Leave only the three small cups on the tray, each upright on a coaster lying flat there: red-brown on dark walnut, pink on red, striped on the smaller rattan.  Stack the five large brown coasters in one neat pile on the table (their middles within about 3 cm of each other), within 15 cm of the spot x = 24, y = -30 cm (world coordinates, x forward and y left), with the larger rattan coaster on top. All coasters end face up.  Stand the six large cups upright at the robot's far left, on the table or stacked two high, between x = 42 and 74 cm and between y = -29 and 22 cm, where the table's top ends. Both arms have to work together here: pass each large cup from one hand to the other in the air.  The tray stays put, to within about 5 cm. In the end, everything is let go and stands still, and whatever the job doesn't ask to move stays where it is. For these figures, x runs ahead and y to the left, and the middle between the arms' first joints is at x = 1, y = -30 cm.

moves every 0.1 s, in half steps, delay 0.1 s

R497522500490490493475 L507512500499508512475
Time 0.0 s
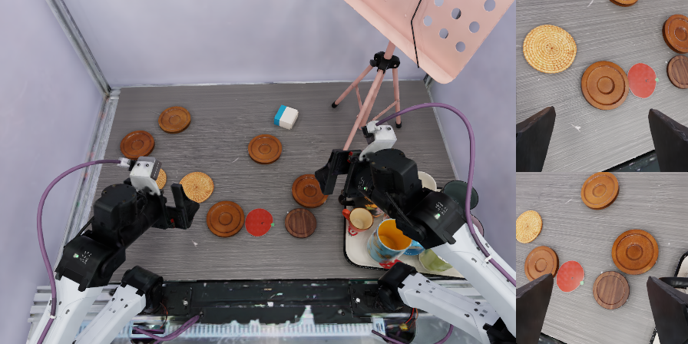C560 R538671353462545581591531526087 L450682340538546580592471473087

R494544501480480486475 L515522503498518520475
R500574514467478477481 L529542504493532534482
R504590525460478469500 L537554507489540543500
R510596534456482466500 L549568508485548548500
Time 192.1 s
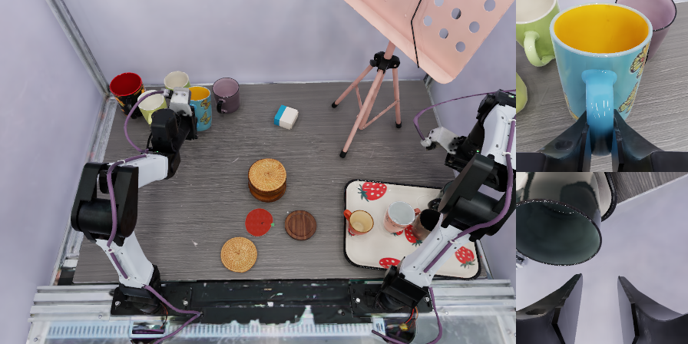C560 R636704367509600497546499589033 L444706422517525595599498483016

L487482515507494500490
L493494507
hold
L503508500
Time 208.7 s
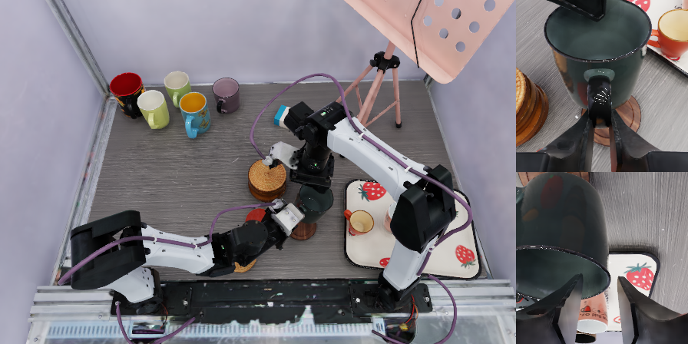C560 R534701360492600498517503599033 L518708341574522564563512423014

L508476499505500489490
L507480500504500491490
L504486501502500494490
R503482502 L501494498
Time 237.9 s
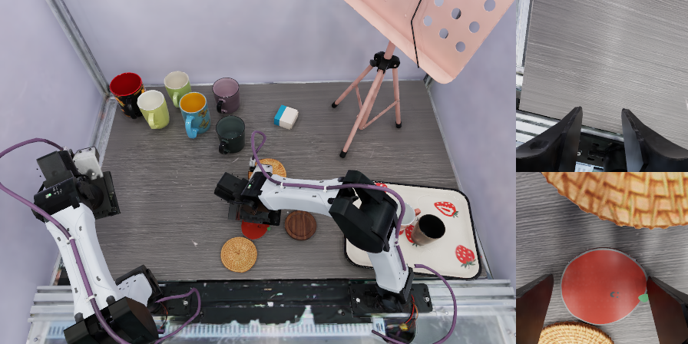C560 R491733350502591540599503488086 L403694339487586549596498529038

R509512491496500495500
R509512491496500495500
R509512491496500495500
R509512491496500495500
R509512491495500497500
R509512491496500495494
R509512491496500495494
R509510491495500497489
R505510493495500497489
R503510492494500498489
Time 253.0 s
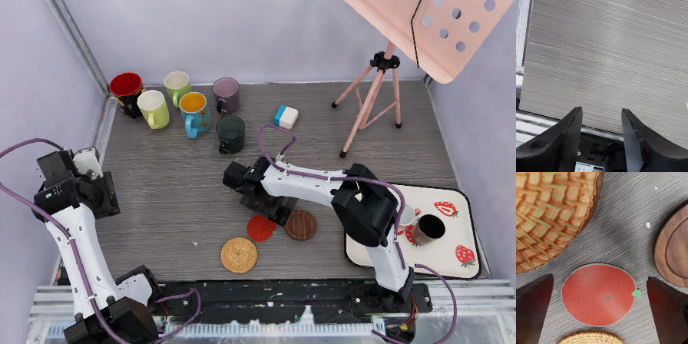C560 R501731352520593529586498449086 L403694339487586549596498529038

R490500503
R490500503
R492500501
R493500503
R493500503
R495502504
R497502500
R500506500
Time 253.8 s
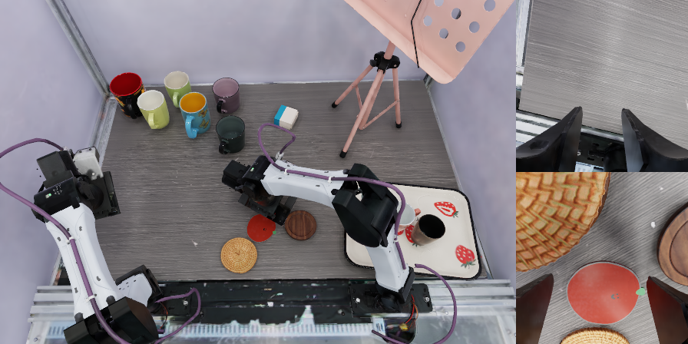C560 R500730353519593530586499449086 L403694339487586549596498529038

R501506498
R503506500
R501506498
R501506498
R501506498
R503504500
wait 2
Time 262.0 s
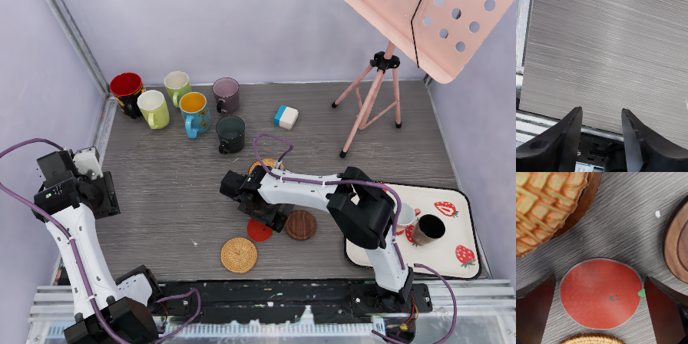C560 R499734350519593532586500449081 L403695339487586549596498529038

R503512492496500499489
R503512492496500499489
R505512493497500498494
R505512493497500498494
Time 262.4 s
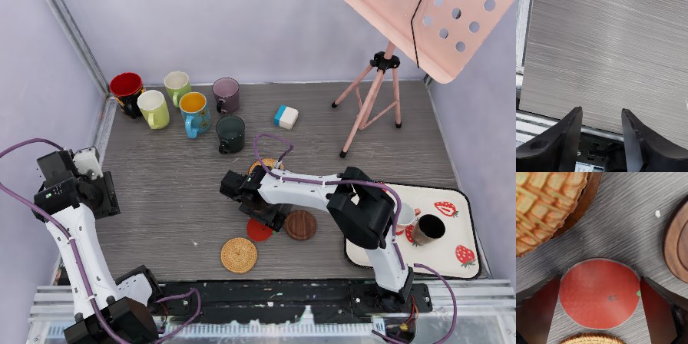C560 R499734350519593531586500449074 L403695339487586549596498529038

R505512493497500498494
R505512493496500499504
R505512493
R505512493
R505512493
R505512493
R503512492
R503512492
R505512493
R505512493
R503512492
R503512492
R503512495
R505512493
R505512493
R505506493
R503498492
R505492493
R505484493
R505464493
R505444493
R502428497
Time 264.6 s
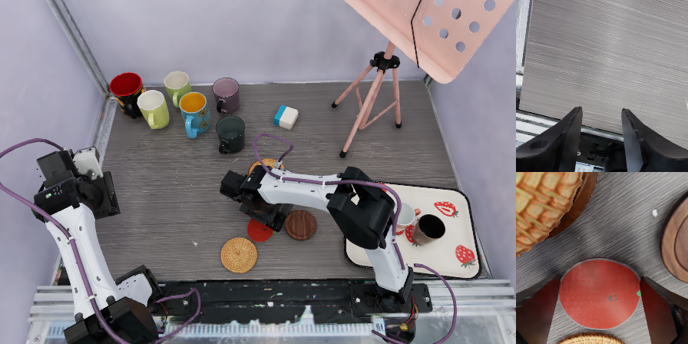C560 R500734349521593530586497448074 L403695339487586549596498529038

R489414505503500507500
R481424509505500511500
R483438510506500512500
R481448509508500513500
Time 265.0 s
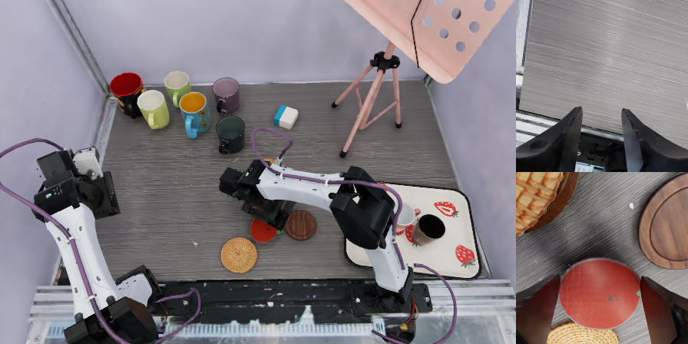C560 R502729347526593527585491449074 L403695339487586549596498529038

R479452512507500515500
R475452514508500516500
R474452516510500517500
R475456514510500517500
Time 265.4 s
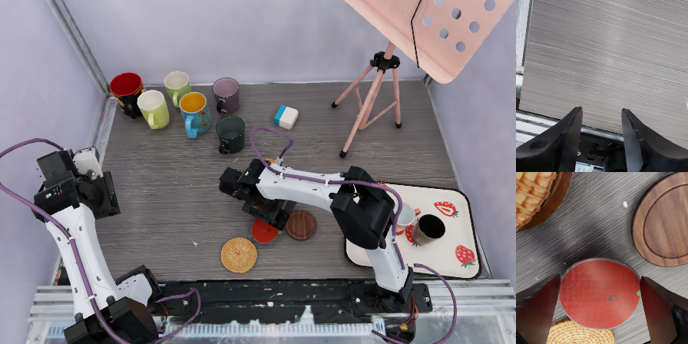C560 R502728347526593526585491449074 L403695339487586549596498529038

R483464510508500513500
R487476508506500509500
R491492506
R496504502
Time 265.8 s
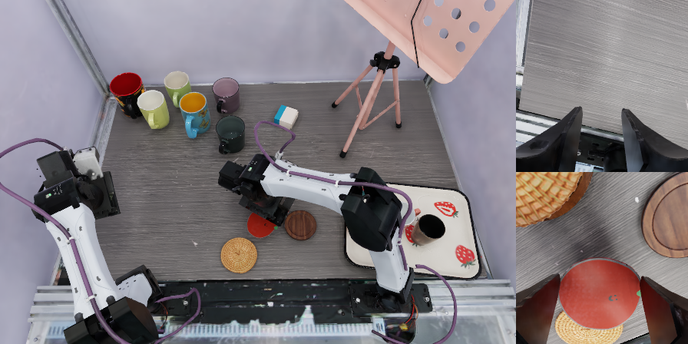C560 R500722348520593530586498449074 L403695339487586549596498529038

R499508502
R499508502
R500508500
R500506500
R502506501
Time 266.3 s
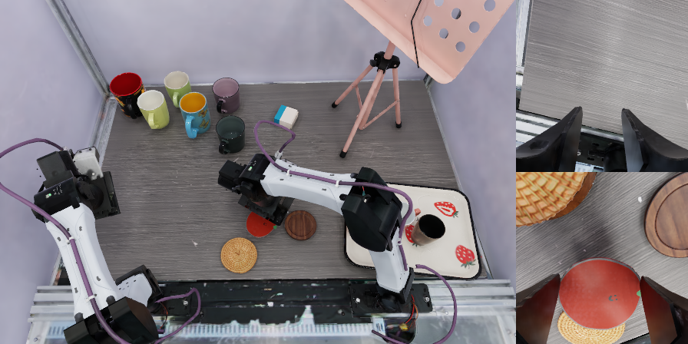C560 R499722349519593530586499449074 L403695339487586549596498529038

R503506500
R503506500
R503506500
R503506500
R511482498497494498500
R518458498492488497500
R549426503487478498500
R575398509483470500500
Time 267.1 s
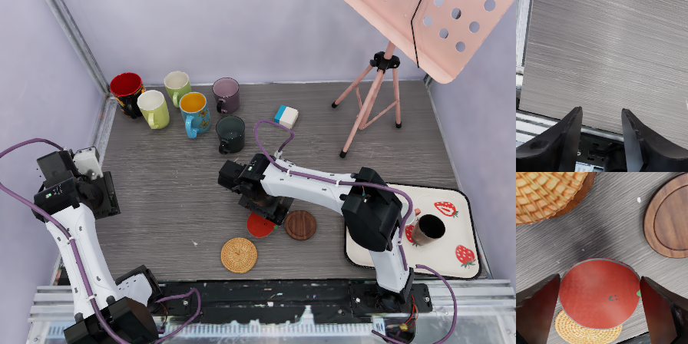C560 R500721348520593530587497452074 L403695339487586549596498529038

R612402533486466510500
R633420551490462515500
R654458549488462513500
R656492543484462508500
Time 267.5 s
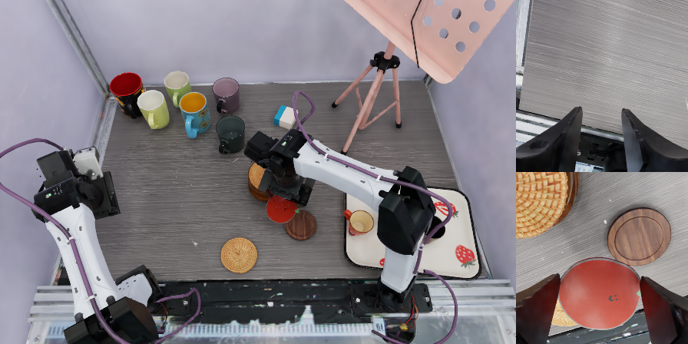C560 R516708355512595527592499462074 L403695339487586549596498529038

R648506537484462506500
R639506536487462508500
R637500532491462509500
R638496530499462509500
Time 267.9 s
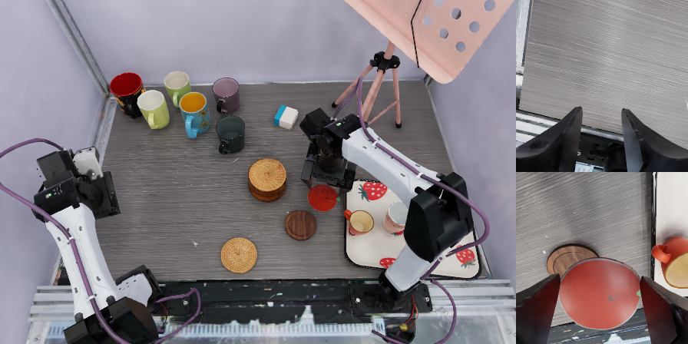C560 R541708362509598520596497472074 L403695339487586549596498529038

R637494524504462508500
R639496523507462507500
R638496517511460505500
R637496514515460503500
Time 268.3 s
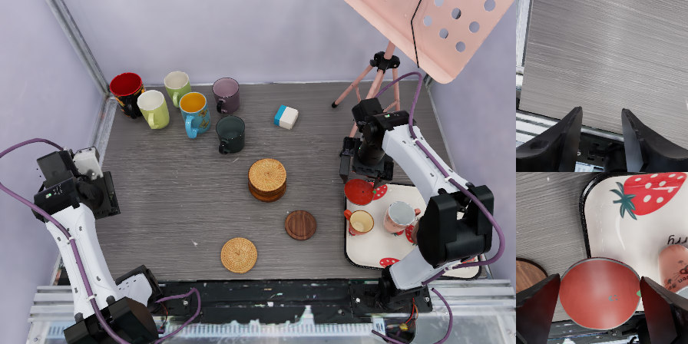C560 R565708366505598519598498482074 L403695339487586549596498529038

R633498506518460503500
R631496503520460502500
R630496504523460502500
R629494506526460501500
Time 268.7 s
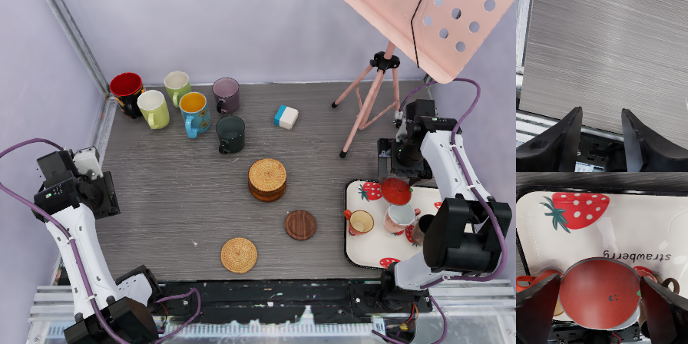C560 R588708365503597525600499492074 L403695339487586549596498529038

R638496520532464496500
R648498534539470491500
R632540543536480487500
R613584549531490488500
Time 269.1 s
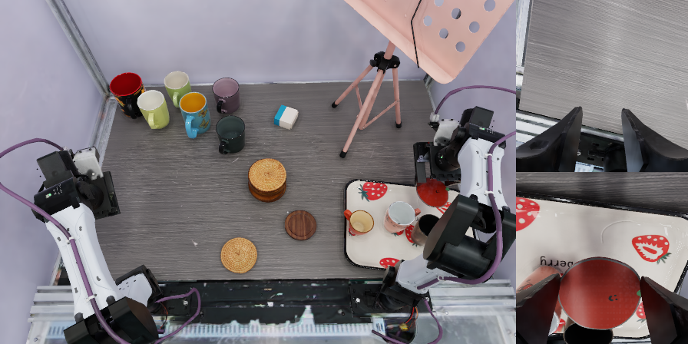C560 R612707365504593536600496500074 L403695339487586549596498529038

R564618531518494496500
R531624515508498503500
R511594505507500505500
R500568503505502506500
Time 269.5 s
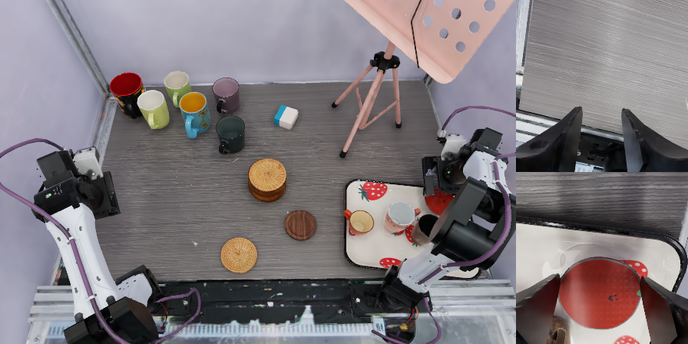C560 R621725365504593537600495501074 L403695339487586549596498529038

R496546499504500508500
R492538494501500508500
R492526497501500508500
R494518498503502507500
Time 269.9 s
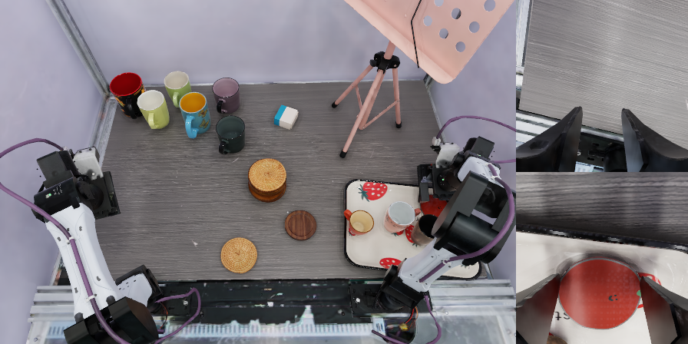C560 R620732364503594535600496501074 L403695339487586549596498529038

R496512502505502506500
R498510503505500506500
R496510502505500506500
R496510502505500506500
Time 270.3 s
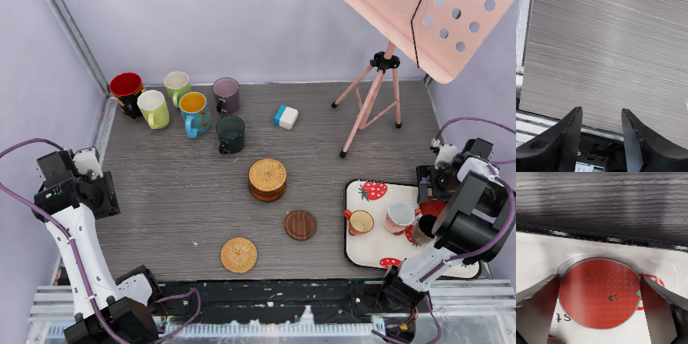C560 R620732364503594535600497502074 L403695339487586549596498529038

R497508500504500505500
R497508500
R497506500
R497506500
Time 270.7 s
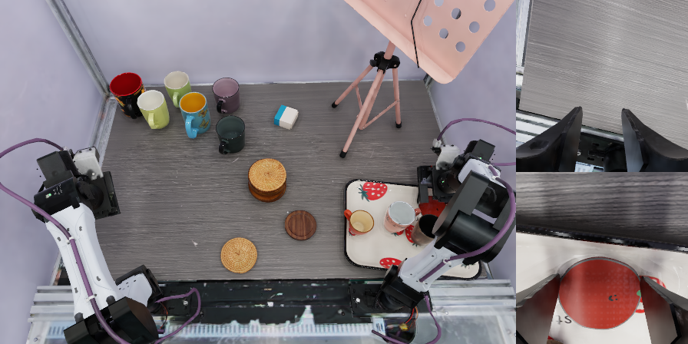C560 R620733364501593537600499501074 L403695339487586549596498529038

R498506499
R500506497
R500506497
R500506497
R500506497
R500506497
R500506497
R500506497497500500514
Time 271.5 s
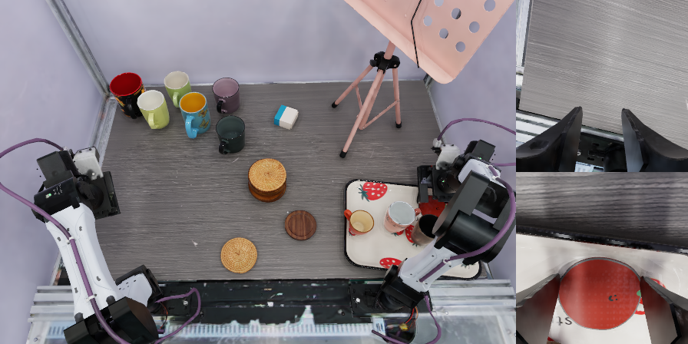C560 R620733364500593537600499501074 L403695339487586549596498529038

R500506497497500500513
R498506496497500500511
R495506494
R493506493
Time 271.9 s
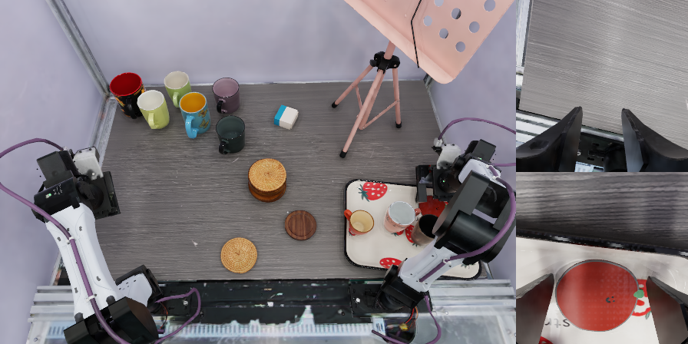C560 R620733365501592538600498501085 L403695339487586549596498529038

R494506491
R496506492
R494506491
R494506491
R493504500
R494504505
R496488509
R496474512
R495452511
R493432507497500500500
R497414510
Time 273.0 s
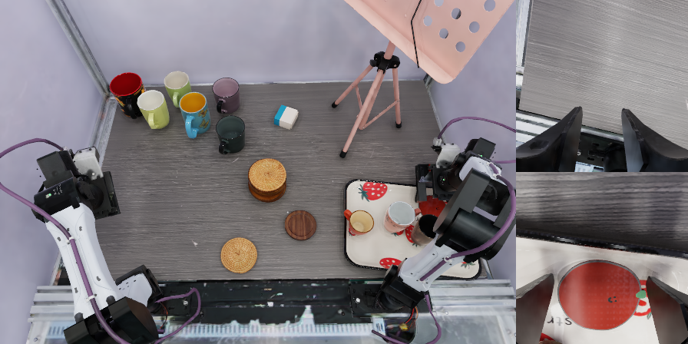C560 R619732365499594535600501502085 L403695339487586549596498529038

R506402516503502495500
R506414516506502495500
R503430512507502493500
R503446507506502495500
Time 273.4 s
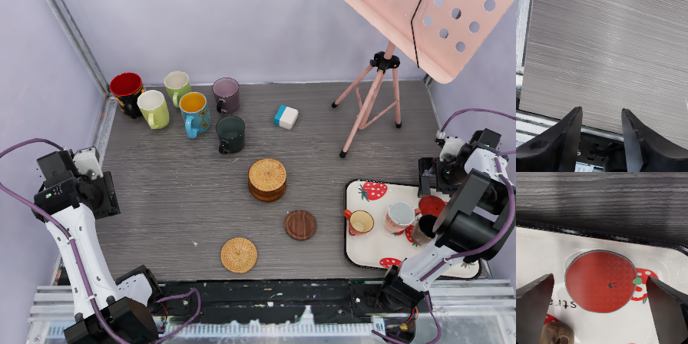C560 R619726366498594534600502502085 L403695339487586549596498529038

R503450510507502493500
R506450512507502493500
R507450515509502491500
R508454516509502491500
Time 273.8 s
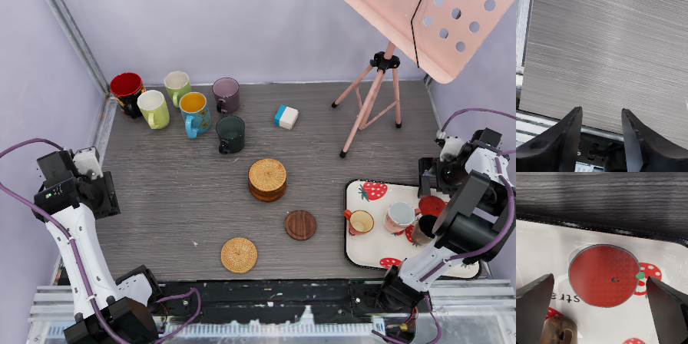C560 R619725365497594533600503501085 L403695339487586549596498529038

R506470512507502493500
R503490502
R502504497
R501506496
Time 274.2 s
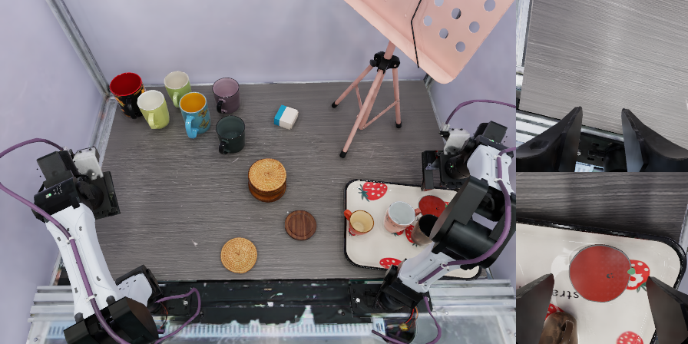C560 R620719367501593538600499501085 L403695339487586549596498529038

R500506497
R501506498
R500506497
R498506499
R498506499
R498506499
R498506499
R498506499
R487486493499502502494
R475466487499504502494
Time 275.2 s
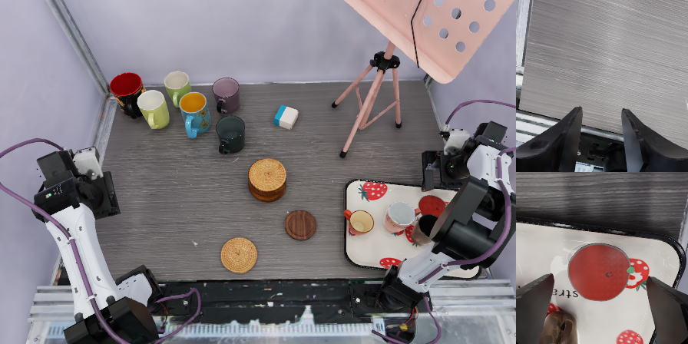C560 R620719367501593537600499500085 L403695339487586549596498529038

R443438459492508504489
R416408435490510507489
R392406428498514503489
R379416426504516501489
